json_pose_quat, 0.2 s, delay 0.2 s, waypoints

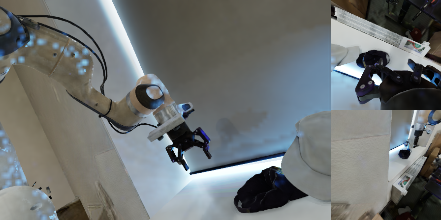R 487 98 212, 3 -12 -99, -50 86 -12, 88. Camera 40 -475 401, 59 80 3, 73 -52 -44
{"arm": {"position": [0.487, 0.098, 0.212], "rotation": [0.001, -0.257, 0.964, -0.063], "gripper": 0.088}}

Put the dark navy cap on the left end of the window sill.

{"arm": {"position": [0.542, 0.069, 0.191], "rotation": [0.008, -0.272, 0.959, -0.074]}}
